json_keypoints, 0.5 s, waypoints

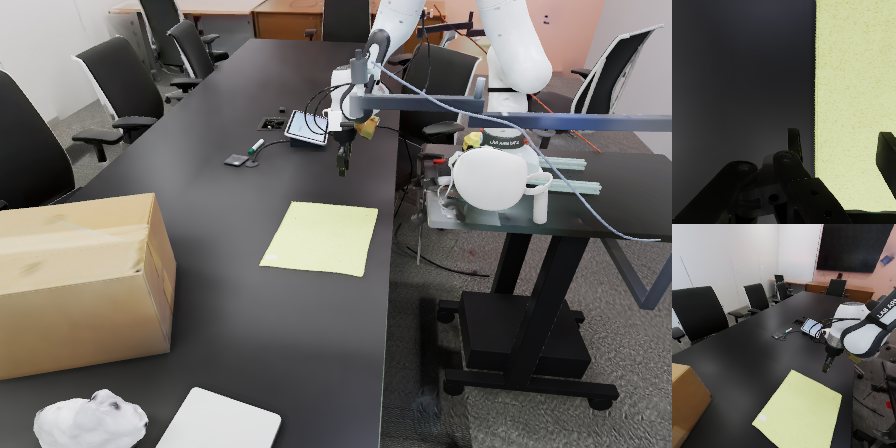R 483 0 147, 1 3 -100, 3 100 3, 43. Camera 286 1304 877, 14 -80 -59, -99 -17 -1
{"arm": {"points": [482.4, -2.6, 266.6, 482.1, -31.1, 145.8, 484.2, 32.0, 147.4]}}

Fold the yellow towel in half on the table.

{"arm": {"points": [512.1, 10.2, 163.9, 511.4, -21.3, 43.8, 513.5, 42.4, 44.0]}}
